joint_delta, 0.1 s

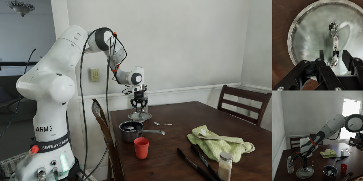R joints 17 40 -4 -97 4 137 152, 657 155 85, -1 0 -100, 64 -77 -1, 40. Camera -137 -623 498, 68 70 -22, 71 -71 -3

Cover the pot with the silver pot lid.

R503511496512503502492501
